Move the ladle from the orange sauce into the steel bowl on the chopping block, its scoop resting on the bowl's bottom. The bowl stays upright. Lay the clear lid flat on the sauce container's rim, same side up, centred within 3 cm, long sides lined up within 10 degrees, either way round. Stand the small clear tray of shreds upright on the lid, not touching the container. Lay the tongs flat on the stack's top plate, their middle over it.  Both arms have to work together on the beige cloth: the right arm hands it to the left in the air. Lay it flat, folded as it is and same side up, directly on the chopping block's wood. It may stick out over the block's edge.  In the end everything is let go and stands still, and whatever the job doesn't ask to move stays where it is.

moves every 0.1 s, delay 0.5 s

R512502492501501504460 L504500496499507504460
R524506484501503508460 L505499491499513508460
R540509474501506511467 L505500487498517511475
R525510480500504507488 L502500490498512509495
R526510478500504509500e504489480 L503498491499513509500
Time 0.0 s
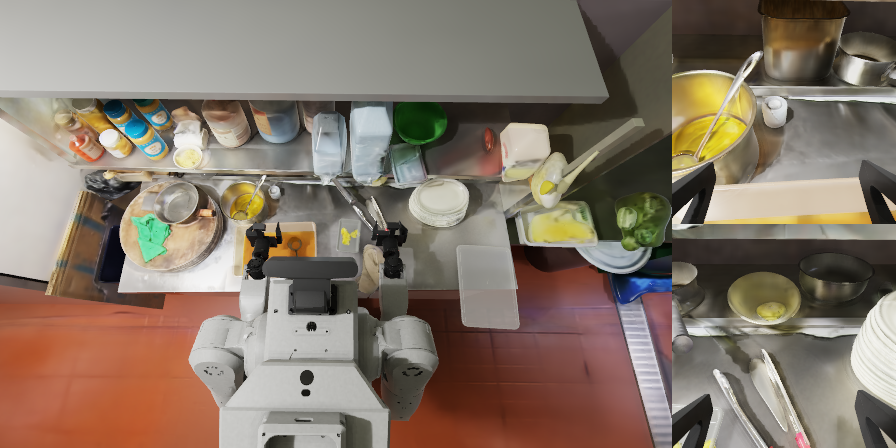C571 R553801358503535594600499498089e544792198 L431802358503536593600500497090e430792199

R514507486500501507500e509493487 L504498493499511506500
R530507481501503508500 L506498490499514508500
R522507485500503505500 L502498492499511508500
R529509479501504508500 L505498490499514509500
R515509486500502506500e505493489 L503498493500511507500
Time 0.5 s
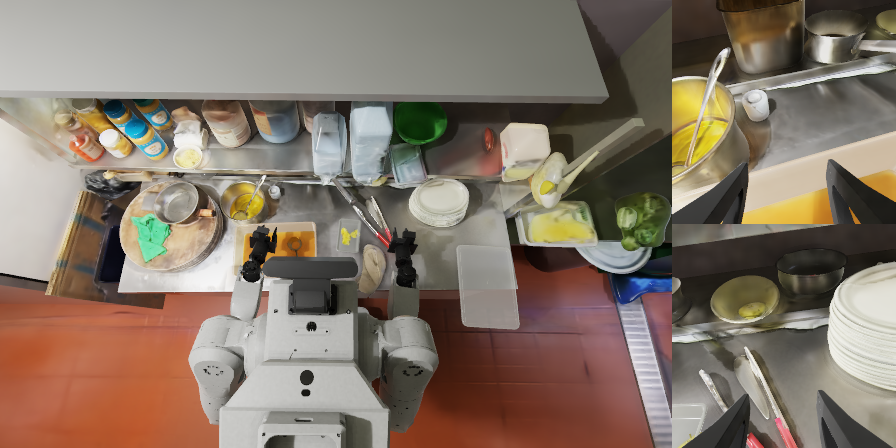C571 R565802351502532595599515492042e543789192 L434804354519540589596512474049e414789197

R529510479500505509500e505491486 L507498490499514508500
R519508486500502506500 L504498493499511507500
R531508480501504508500 L507497490499515509500
R518508486500502506500 L503497493500511507500
R528509480501504508500 L507497490499515508500
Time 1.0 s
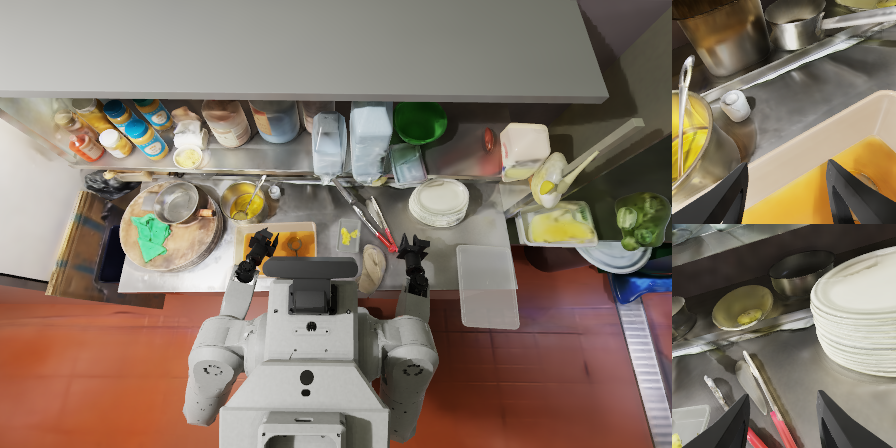C571 R577802343503528596596527489042e544786187 L438804349534546582585522453049e398784198

R519508485500503506500 L504498493499512508500
R530510479500504509500 L507498491499516509500
R519508486500503506500e504495493 L504497494500512507500
R529509479501504508500 L507495493500515509500
R519508485500502506500 L505496494500512508500
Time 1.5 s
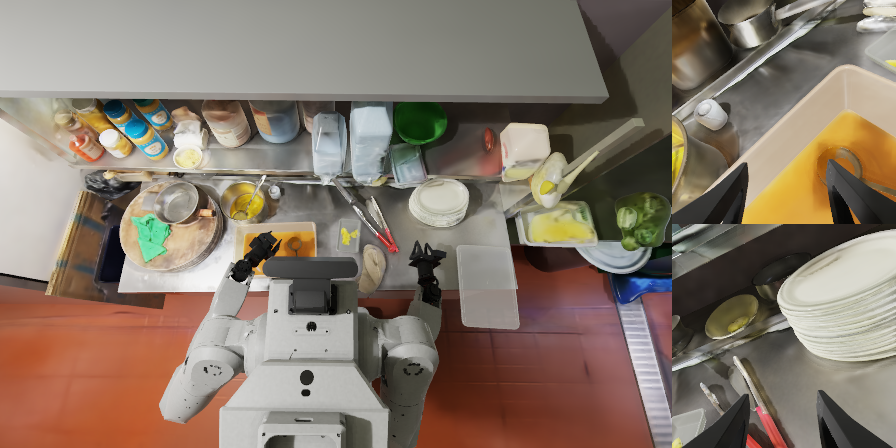C571 R587804336503526597591539487042e545783183 L440805344544553573570530436049e382778202

R531509478500504509500 L508496491500516509500
R520508485500503507500 L504496494501513508500
R529509479501504509500 L507496492500517509500
R521509485500503506500 L505496494500513508500
R531510478500504510500 L508495491499518511500
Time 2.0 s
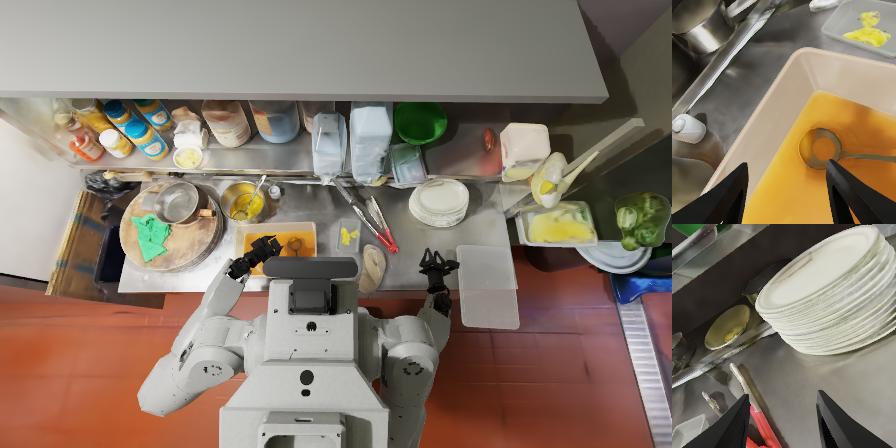C571 R600805328505523597584551483042e545782180 L445807338553562558548534419049e368771209

R539511469502505514500 L509496488499524514500
R548511461504507516500 L511495488499525514500
R532514472500506509500 L504492498502516510500
R520515468502505511500e487499498 L505492498501516509500
R520515458507507515500e481499497 L509496492500518509500
